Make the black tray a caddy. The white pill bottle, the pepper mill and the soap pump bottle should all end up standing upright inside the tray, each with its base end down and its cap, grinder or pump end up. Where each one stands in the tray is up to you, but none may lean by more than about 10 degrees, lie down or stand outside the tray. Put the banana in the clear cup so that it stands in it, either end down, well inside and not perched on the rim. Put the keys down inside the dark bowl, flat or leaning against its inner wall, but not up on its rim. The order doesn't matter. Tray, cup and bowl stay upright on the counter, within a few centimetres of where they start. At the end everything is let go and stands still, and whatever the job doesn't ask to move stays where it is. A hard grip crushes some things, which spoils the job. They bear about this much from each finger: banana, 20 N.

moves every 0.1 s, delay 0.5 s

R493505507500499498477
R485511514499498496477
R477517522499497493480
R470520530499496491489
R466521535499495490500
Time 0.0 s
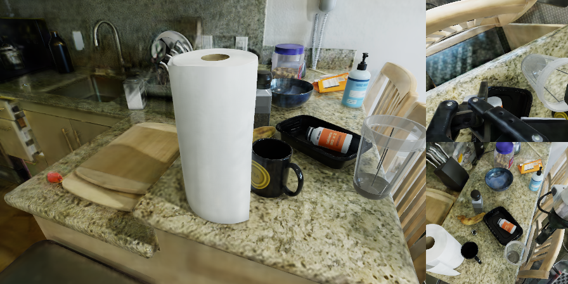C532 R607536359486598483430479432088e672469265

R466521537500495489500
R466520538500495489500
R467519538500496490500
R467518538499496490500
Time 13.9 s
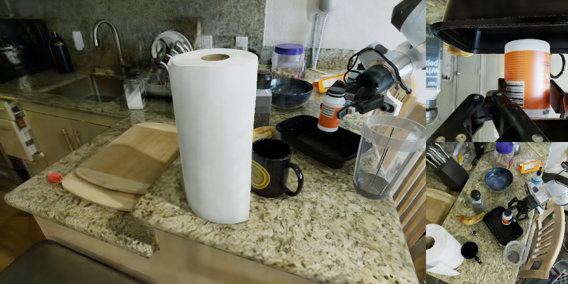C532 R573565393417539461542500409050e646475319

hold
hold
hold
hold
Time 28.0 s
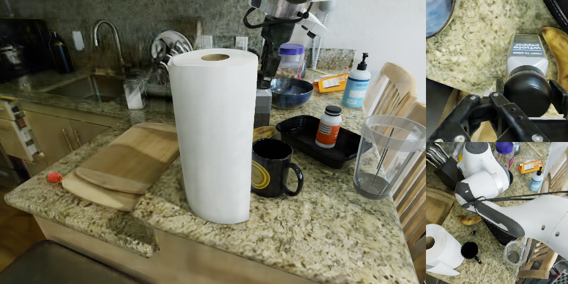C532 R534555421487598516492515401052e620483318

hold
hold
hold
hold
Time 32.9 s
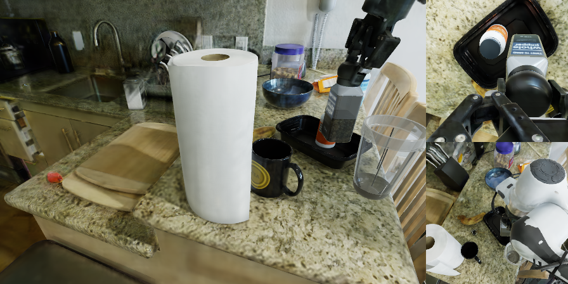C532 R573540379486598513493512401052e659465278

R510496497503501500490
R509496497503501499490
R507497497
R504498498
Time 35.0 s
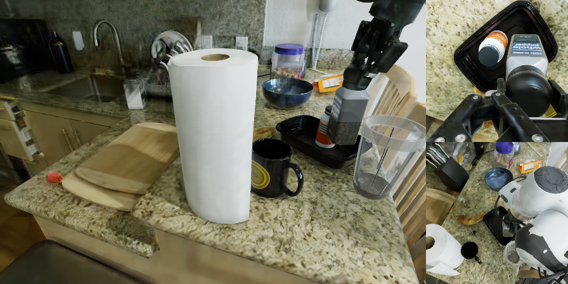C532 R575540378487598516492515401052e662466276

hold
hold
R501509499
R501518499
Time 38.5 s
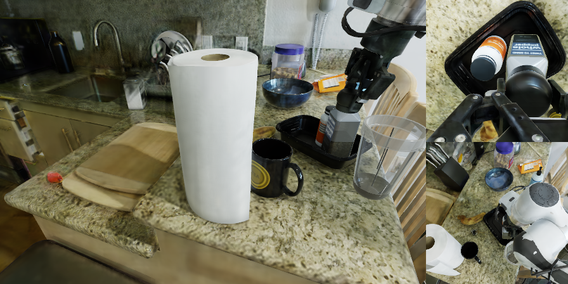C532 R575554378486598516492515401052e660465278

hold
hold
hold
hold
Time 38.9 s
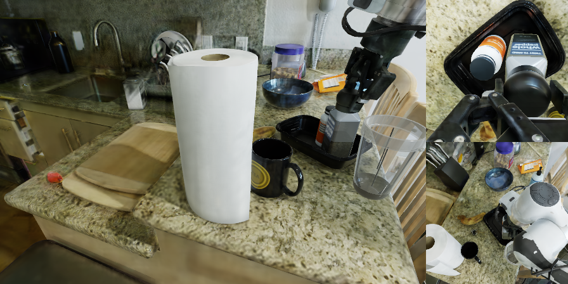C532 R575554378486598515492514401065e660465278

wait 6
R501489500
R502478499
R500467499500499499500
R498459500
R487470507498496499500
R477484514497493499500
R468500519496492499500
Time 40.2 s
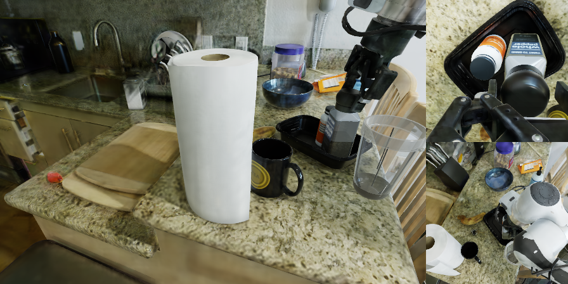C532 R575552378485598515492514401070e661466277

R462510525495491498500
R459515528495491498500
R457515529495491498500
R457513529495491499500
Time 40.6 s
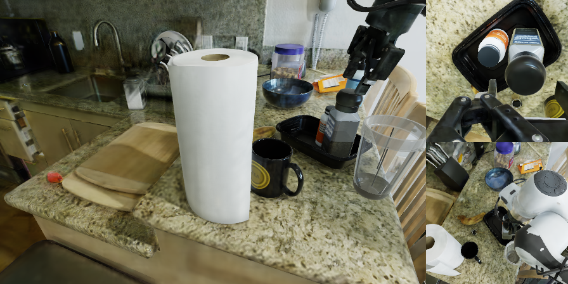C532 R574542379485598515495515401070e660466278

R457512529495491499500
R458512529495490499500
R458512528496490500500
R459516528496490500500
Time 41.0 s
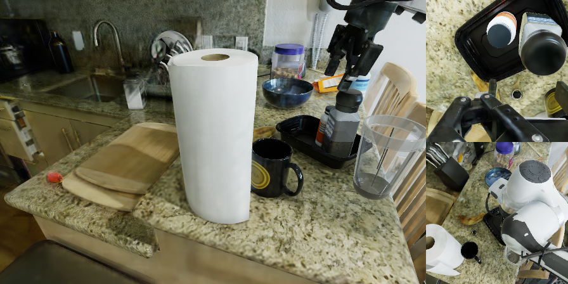C532 R564545385484598511504512401070e652466286

R460519527495490500500
R462524525495489500500
R464527523495489500500
R468532521495489501500
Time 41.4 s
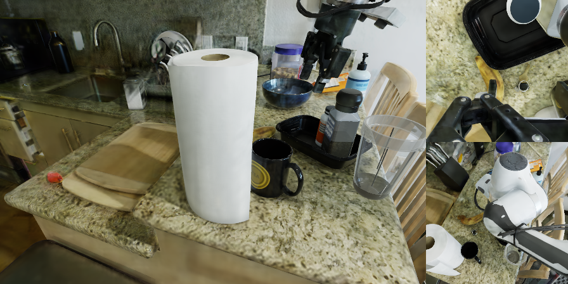C532 R553548392483598506514509401070e641468296

R472534518495489501500
R479526514496492501500
R484524511496493501500
R487521508496494501500
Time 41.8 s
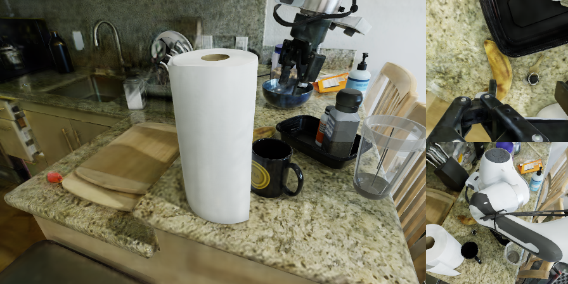C532 R544554397483598501525506403070e632472305

R489520506496494502500
R491518505497495502500
R492516504497496501500
R493514504498497501500
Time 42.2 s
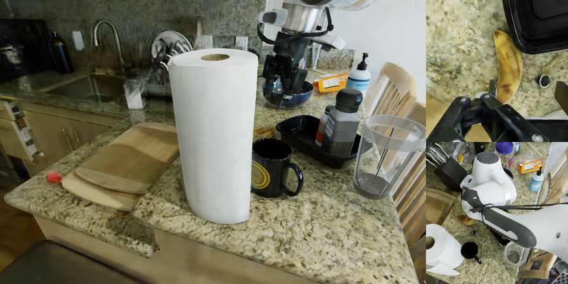C532 R538564401483598497534503406070e625477311

R492512504498498502500
R493512504498498502500
R493511504498499502500
R493512505498499502500
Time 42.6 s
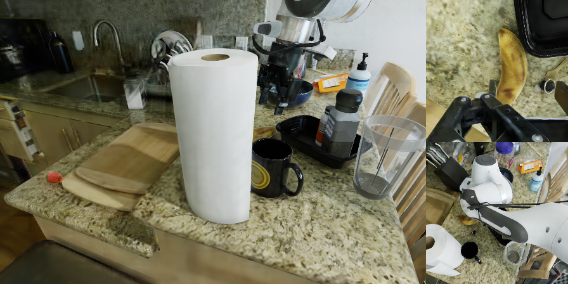C532 R536569402483598494540501408070e623479314

R493509505
R493507505
R493504505
R493503505
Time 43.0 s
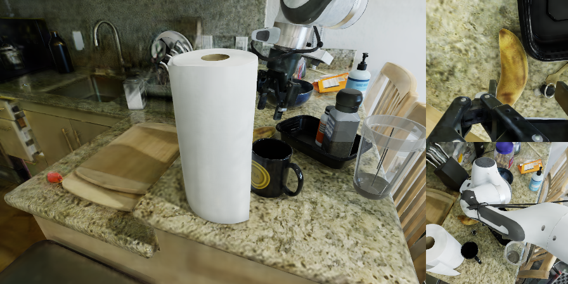C532 R536572401483598492543500410070e622481316

R494502505
R494502505
R495503505
R496503504
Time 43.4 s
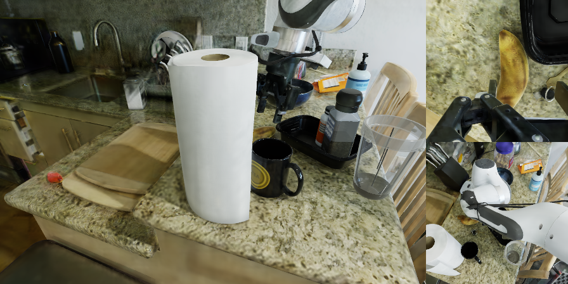C532 R536574401483598491544499410070e621481317

R497502502
R498500501
hold
hold
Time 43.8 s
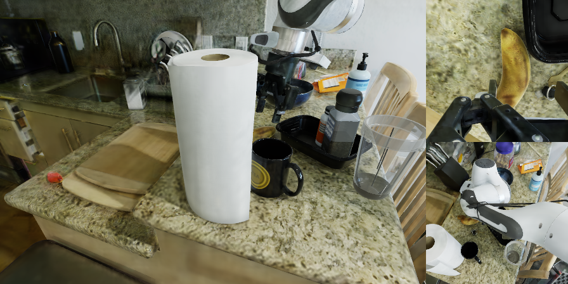C532 R535574402482598490543499410070e621482317

hold
hold
hold
hold
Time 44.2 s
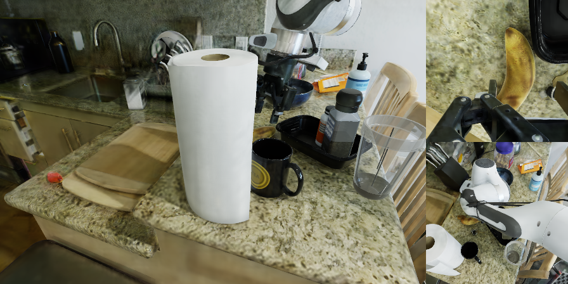C532 R534575403481598490543499410070e621483318

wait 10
R502509499501499500477
R502518499501499499477
R502518499501499499479
R502521499501499499489
R500521500
R499521501
